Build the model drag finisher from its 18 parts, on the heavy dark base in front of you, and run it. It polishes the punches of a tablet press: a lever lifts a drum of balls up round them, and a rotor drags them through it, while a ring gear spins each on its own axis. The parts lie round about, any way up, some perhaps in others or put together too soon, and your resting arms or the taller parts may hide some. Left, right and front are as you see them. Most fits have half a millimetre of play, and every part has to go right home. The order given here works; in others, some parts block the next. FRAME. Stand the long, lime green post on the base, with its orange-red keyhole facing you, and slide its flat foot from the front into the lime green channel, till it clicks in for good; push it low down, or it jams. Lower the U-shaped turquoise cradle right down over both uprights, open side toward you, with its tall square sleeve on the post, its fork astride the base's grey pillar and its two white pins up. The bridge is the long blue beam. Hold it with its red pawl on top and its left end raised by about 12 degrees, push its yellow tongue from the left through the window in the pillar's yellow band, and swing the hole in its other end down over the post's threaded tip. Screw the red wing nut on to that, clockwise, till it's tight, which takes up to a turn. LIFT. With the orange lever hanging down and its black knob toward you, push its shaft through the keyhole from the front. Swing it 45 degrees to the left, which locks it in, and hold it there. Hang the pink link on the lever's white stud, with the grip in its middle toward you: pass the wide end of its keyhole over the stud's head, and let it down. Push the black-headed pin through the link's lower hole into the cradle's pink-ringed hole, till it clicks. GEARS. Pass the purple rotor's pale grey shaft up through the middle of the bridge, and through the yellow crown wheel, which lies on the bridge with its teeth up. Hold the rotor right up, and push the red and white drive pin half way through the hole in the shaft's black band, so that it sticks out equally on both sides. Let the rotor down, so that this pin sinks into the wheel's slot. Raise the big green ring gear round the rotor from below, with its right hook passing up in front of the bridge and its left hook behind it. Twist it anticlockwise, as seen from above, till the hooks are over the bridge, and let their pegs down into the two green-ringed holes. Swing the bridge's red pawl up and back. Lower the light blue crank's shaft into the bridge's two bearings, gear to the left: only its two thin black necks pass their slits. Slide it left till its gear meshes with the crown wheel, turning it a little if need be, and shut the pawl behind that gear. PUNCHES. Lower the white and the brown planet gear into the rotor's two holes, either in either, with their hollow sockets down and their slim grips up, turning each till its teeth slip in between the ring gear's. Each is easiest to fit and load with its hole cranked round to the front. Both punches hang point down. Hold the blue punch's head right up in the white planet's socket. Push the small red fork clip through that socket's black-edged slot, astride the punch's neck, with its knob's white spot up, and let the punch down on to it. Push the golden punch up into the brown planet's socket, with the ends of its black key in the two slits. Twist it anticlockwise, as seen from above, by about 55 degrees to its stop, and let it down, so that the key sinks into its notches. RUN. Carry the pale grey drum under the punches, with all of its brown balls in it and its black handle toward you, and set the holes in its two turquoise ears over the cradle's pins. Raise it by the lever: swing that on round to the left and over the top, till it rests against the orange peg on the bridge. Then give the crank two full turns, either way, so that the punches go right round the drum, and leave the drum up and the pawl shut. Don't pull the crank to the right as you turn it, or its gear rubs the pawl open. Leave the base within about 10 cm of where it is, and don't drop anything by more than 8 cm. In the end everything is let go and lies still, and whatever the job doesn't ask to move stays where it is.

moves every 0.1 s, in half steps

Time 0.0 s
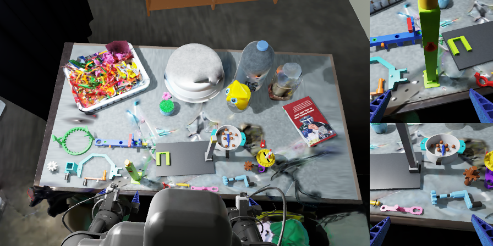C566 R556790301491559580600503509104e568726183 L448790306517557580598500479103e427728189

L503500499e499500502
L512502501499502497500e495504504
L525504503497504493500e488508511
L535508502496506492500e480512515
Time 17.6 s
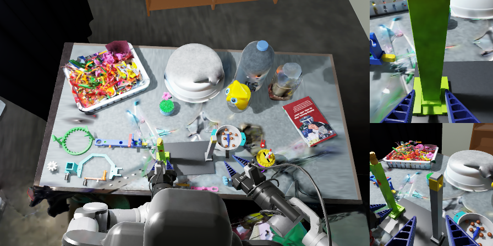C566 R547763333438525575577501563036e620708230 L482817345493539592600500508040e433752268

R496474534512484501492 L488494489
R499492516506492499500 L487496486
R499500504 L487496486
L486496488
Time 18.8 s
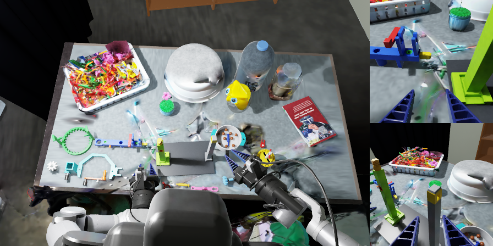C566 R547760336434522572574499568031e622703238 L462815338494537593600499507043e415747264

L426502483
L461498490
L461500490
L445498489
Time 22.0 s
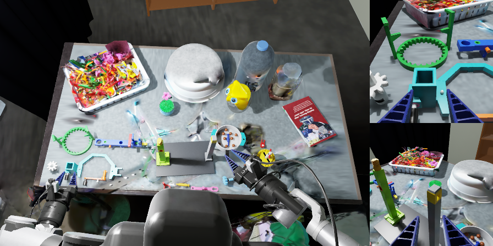C566 R547760336434522572574499568031e622703238 L381815327504531595600499496045e387725254

L489502505
L491502503
L493502503
L497502505
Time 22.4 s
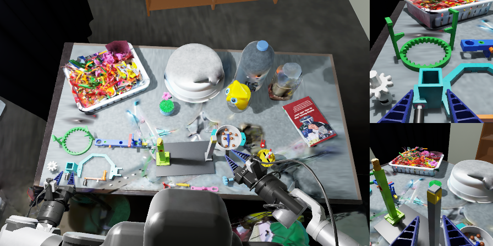C566 R547760336434522572574499568031e622703238 L379815328504531595600500496045e387725255

L502502508
L503502507
L502502504
hold
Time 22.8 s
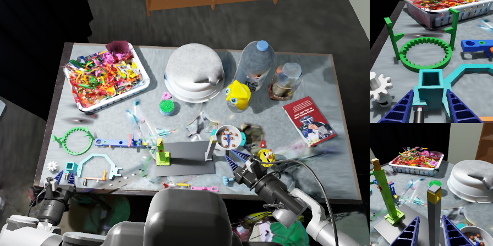C566 R547760336434522572574499568031e622703238 L380815329504531595600500496045e388726255

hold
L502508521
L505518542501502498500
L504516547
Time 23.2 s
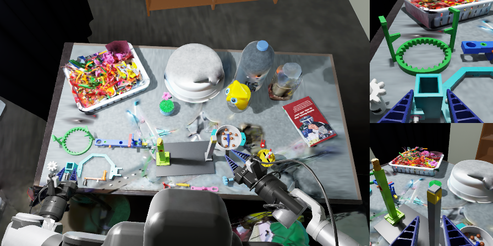C566 R547760336434522572574499568031e622703238 L380817333505531595600498496045e390728257

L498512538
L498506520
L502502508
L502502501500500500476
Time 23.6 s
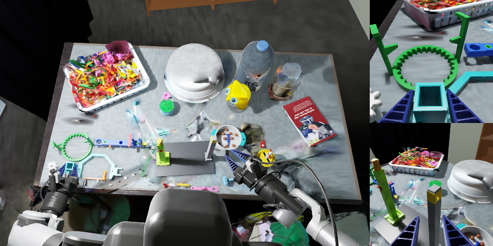C566 R547760336434522572574499568031e622703238 L380819338505531595600499495040e393731259

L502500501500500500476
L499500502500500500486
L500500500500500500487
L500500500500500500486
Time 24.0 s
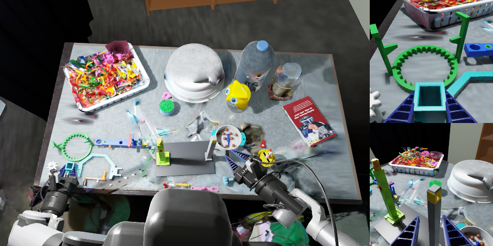C566 R547760336434522572574499568031e622703238 L380819338505531595600499495035e393731259

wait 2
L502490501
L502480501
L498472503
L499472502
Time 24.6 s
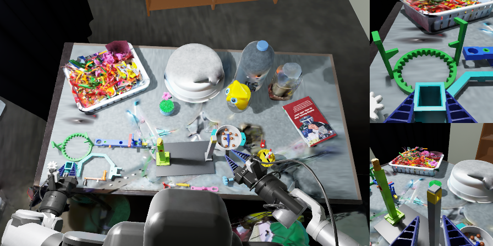C566 R547760336434522572574499568031e622703238 L380816337505531595600499495035e390728259

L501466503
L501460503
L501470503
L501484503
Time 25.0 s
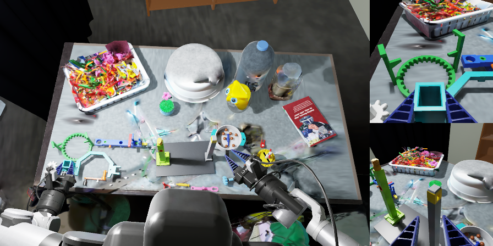C566 R547760336434522572574499568031e622703238 L380809337505531595600499495035e385721259

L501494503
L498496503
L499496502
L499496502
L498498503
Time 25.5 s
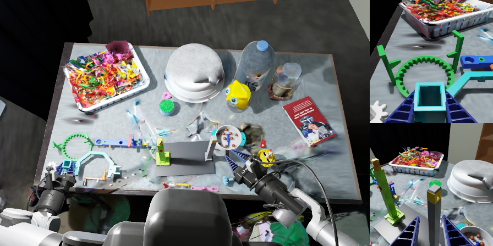C566 R547760336434522572574499568031e622703238 L381809337505531595600499495035e385720259

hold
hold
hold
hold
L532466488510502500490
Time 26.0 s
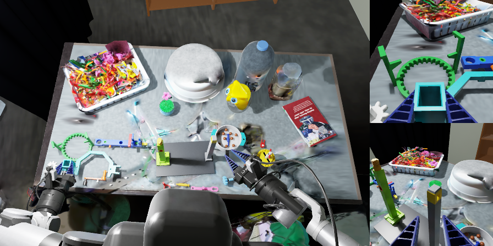C566 R547760336434522572574499568031e622703238 L381807338505529595600500495035e385719258

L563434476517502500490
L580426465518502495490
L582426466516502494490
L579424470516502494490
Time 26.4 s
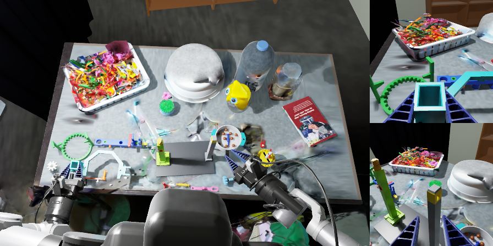C566 R547760336434522572574499568031e622703238 L396792332507516598600499493035e381714255

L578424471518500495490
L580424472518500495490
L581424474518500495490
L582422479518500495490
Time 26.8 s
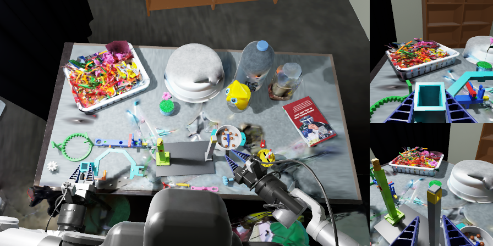C566 R547760336434522572574499568031e622703238 L412776327507502600600499493035e381713253

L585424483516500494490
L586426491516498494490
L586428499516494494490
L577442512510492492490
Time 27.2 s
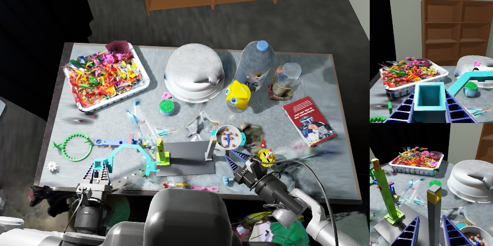C566 R547760336434522572574499568031e622703238 L429761326504491600600497496035e383717253

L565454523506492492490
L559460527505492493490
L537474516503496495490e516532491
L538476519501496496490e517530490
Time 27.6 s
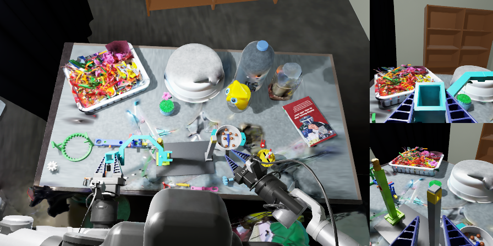C566 R547760336434522572574499568031e622703238 L439755331498489599600494501035e387725255

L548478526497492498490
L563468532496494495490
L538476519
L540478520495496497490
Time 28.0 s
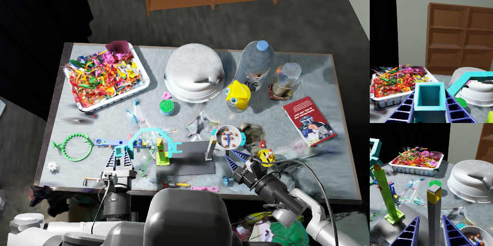C566 R547760336434522572574499568031e622703238 L448751336494492599600493506035e393732257

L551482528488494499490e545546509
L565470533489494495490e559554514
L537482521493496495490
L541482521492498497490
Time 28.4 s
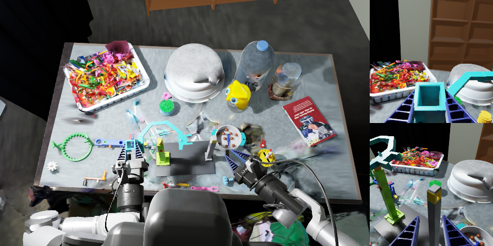C566 R547760336434522572574499568031e622703238 L458748341490500599599493510035e402740260

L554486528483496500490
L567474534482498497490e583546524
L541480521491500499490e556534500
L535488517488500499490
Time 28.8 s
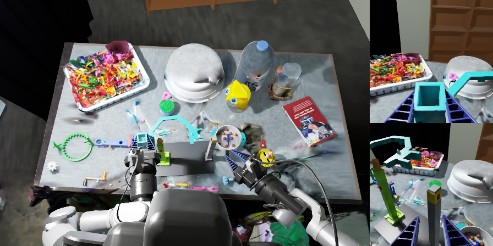C566 R547760336434522572574499568031e622703238 L468745346488512599599495513035e415747264

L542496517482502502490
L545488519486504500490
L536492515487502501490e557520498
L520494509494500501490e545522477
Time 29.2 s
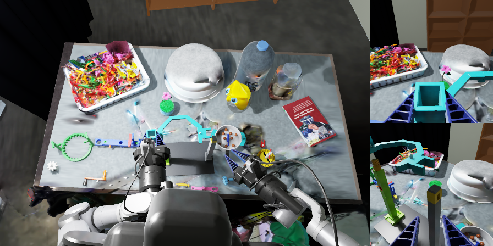C566 R547760336434522572574499568031e622703238 L476744349489522597599497511035e426750267

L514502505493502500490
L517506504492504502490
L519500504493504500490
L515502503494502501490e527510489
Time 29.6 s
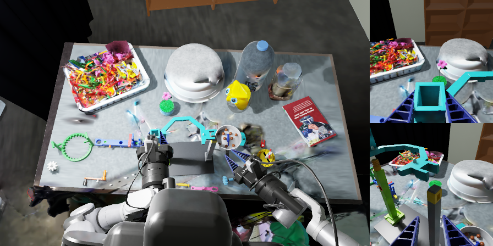C566 R547760336434522572574499568031e622703238 L479745350491527596600499510035e430751267

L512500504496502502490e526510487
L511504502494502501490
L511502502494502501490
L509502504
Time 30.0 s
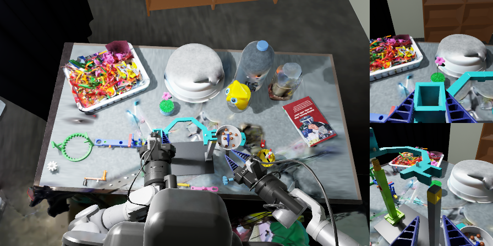C566 R547760336434522572574499568031e622703238 L481746350492531595600500509035e434752266

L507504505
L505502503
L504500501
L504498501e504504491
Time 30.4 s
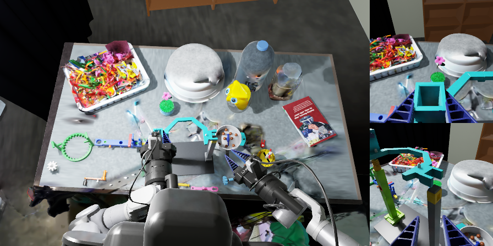C566 R547760336434522572574499568031e622703238 L482746351492531595600500509035e434753266

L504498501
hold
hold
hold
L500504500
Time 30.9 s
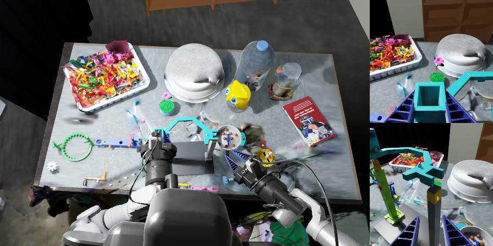C566 R547760336434522572574499568031e622703238 L482746351492531595600500508035e435753265

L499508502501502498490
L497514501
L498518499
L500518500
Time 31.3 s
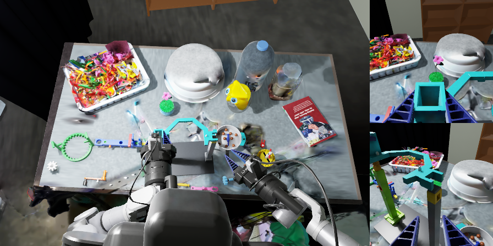C566 R547760336434522572574499568031e622703238 L482749351493530595600499508035e433753264

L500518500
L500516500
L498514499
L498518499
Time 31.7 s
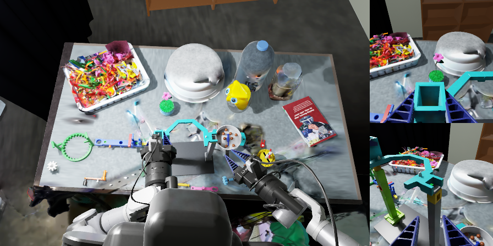C566 R547760336434522572574499568031e622703238 L482752351493530595600499508035e432753263

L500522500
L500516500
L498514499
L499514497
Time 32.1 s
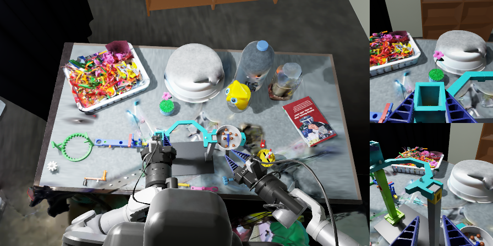C566 R547760336434522572574499568031e622703238 L482755351493530595600499508035e431753262

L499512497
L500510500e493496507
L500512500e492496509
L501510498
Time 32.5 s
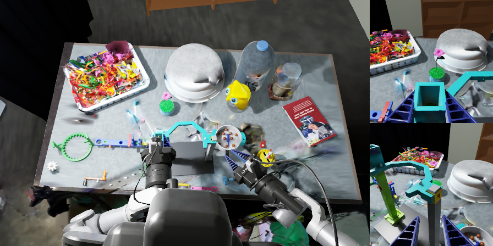C566 R547760336434522572574499568031e622703238 L481757351493530595600499508035e430753262

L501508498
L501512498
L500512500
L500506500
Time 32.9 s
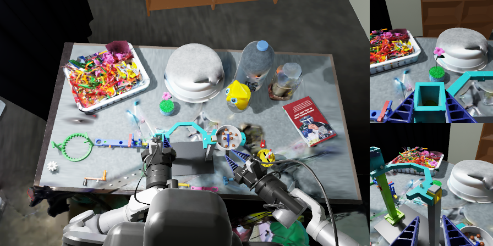C566 R547760336434522572574499568031e622703238 L482758351493530595600499508035e429753262

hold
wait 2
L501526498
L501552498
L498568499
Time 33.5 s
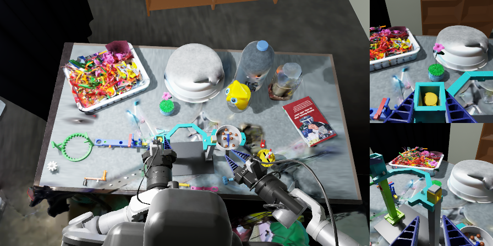C566 R547760336434522572574499568031e622703238 L482764351493530595600498508035e428753260

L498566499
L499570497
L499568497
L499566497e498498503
